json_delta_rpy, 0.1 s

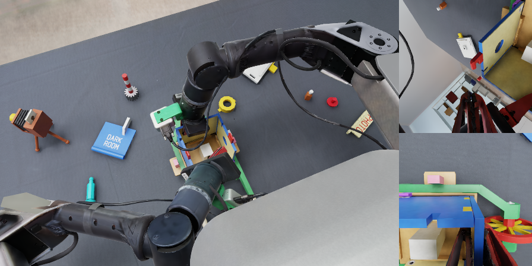R 449 -8 151, 0 25 -97, 100 -3 -1, 6. L 338 -44 236, 56 -64 -53, 21 72 -66, 0. Camera 169 79 783, 37 -16 -91, -40 -92 0

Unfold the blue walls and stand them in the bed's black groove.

{"right": {"position": {"x": 0.5, "y": -0.6, "z": 0.4}, "grip": 0.00}}
